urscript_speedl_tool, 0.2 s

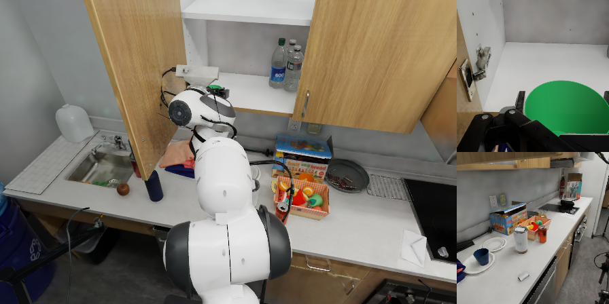R -58 490 891, 20 31 93, 98 -2 -20, 82. Camera 1122, 0 67 74, 100 0 0

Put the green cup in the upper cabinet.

speedl(in_tool([-0.002, 0.002, 0.000, 0.00, 0.00, 0.00]), a=5)
rq_move(135)
